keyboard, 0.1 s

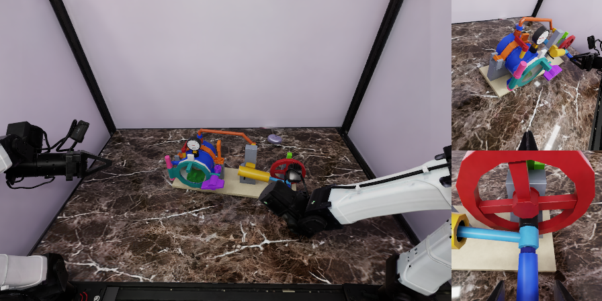R 184 552 435, 14 53 84, 99 -1 -16, 42. L -339 413 443, 83 38 41, 55 -41 -73, 0. Camera 634, -1 65 76, 100 2 0

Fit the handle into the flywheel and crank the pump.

R> r2 s2
